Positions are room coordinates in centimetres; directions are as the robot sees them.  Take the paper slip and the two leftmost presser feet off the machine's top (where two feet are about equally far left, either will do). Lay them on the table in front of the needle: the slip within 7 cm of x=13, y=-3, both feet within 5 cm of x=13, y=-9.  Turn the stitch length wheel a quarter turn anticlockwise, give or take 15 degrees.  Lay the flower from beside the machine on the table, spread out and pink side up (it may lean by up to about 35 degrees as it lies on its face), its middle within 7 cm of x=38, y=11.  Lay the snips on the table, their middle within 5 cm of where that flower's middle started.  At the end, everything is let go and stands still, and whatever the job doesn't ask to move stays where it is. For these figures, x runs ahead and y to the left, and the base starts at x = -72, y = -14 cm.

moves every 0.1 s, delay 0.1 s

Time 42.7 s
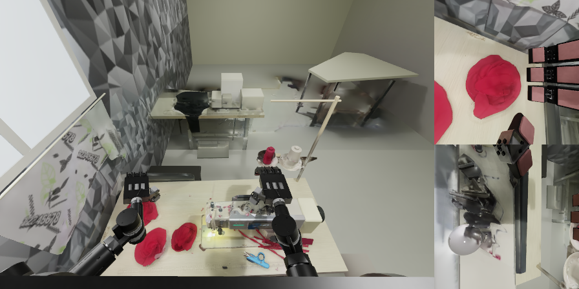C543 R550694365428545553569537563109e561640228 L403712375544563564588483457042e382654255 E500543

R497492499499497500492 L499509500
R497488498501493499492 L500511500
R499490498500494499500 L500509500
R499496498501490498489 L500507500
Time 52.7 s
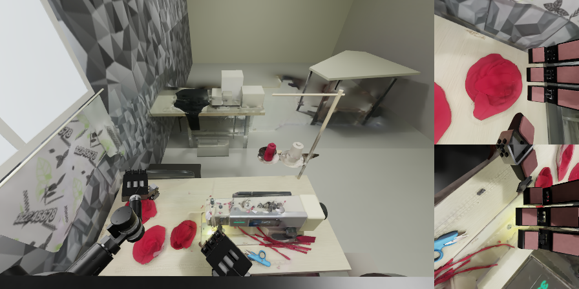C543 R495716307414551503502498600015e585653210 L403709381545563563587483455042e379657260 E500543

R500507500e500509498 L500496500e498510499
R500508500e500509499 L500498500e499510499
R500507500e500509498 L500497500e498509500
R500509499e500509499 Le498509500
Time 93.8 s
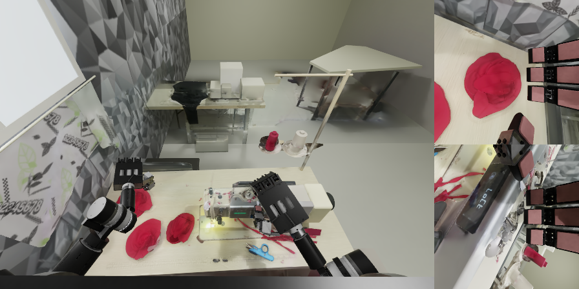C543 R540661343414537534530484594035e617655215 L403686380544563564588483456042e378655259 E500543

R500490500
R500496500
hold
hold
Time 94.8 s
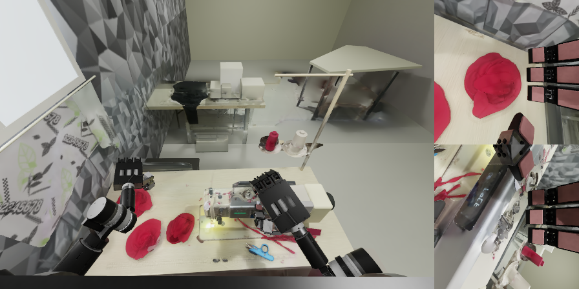C543 R540659343413537533529484594039e619655216 L403686380544563564588483456042e378655259 E500543

R500503500500500500505
R500503500
R500504499
R500502499
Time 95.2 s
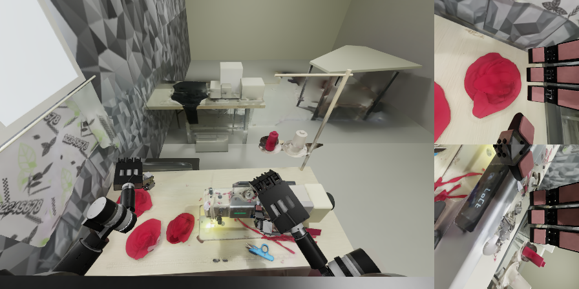C543 R540661343413537533529484594044e619655216 L403686380544563564588483456042e378655259 E500543

R500502500
R500503501
R501502500
R501502500
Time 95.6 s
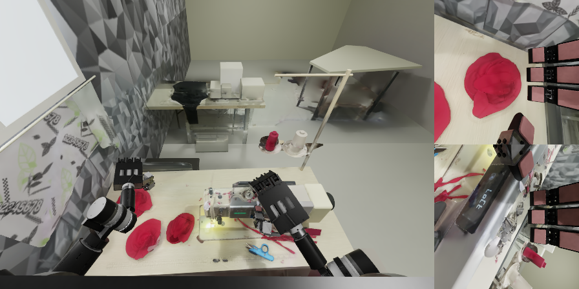C543 R540662343413537533529484594044e618655215 L403686380544563564588483456042e378655259 E500543

R500502500
R500502500
R500502500
R500503500
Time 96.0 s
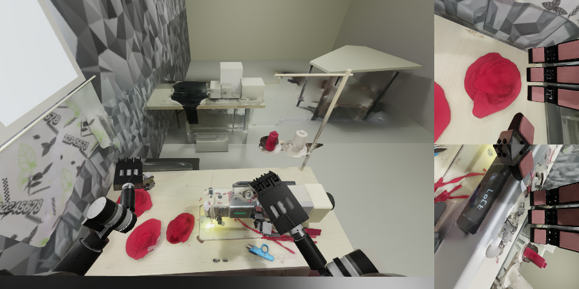C543 R540662343413537533529484594044e618655215 L403686380544563564588483456042e378655259 E500543

R500502500
R500501501
R500500502
R501500502499500500492
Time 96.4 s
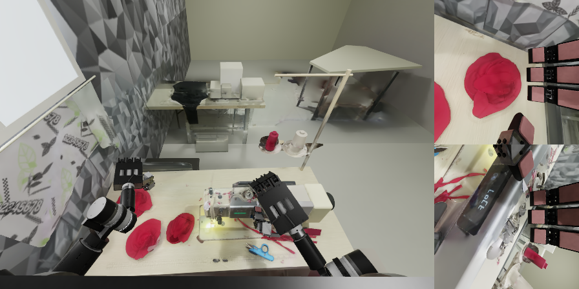C543 R540663343413537533529484594044e618655215 L403686380544563564588483456042e378655259 E500543

R501500502499500500492
R500500501500500500496
R499500500501500500494
R500500500500500500495
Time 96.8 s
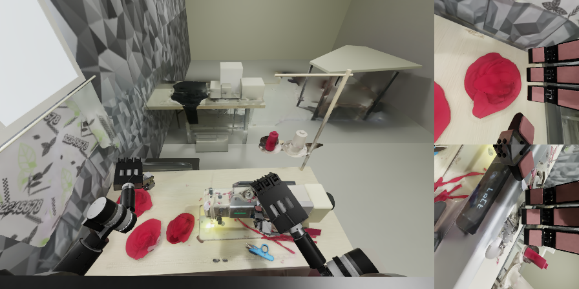C543 R540663344413537533529484594030e618655216 L403686380544563564588483456042e378655259 E500543

R500500500500500500494
hold
hold
hold
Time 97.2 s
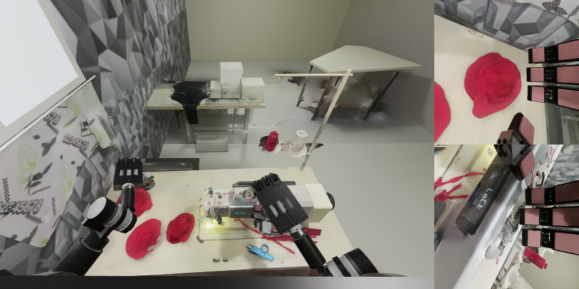C543 R540663344413537533529484594024e618655216 L403686380544563564588483456042e378655259 E500543

hold
R500499500
R500498500
R500497500
R500497500
R500497500
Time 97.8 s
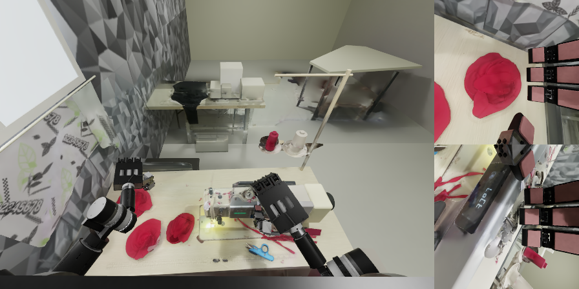C543 R540662344413537533529484594024e618655216 L403686380544563564588483456042e378655259 E500543

R500497500
R500498500
hold
hold
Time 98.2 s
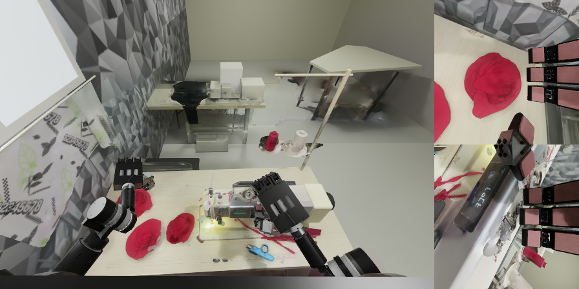C543 R540661344413537533529484594024e617655215 L403686380544563564588483456042e378655259 E500543

hold
R500499497500503500506
R500498493500507500506
R499497490499508501506
R499497490499508501505
R499498491500507501505
